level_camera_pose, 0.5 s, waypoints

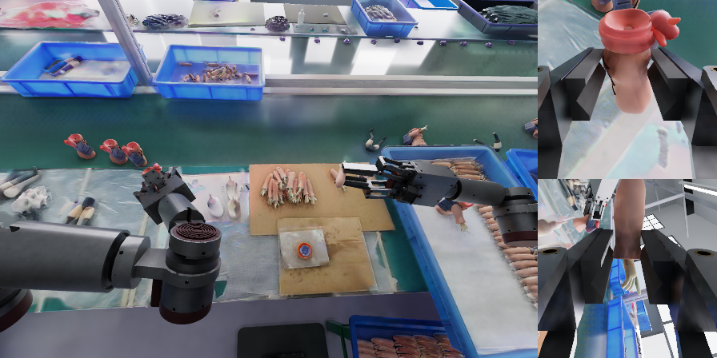R 180 372 249, -99 -3 11, 7 -95 31, 19. L -269 486 293, -54 59 60, 74 -1 67, 31. Camera 563, 4 85 53, 100 -4 0
R545593312401497511507405531019 L433621323446559560574499567031

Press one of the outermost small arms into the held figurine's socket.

R543588311401501488498400509000 L433621323446560559573499568000
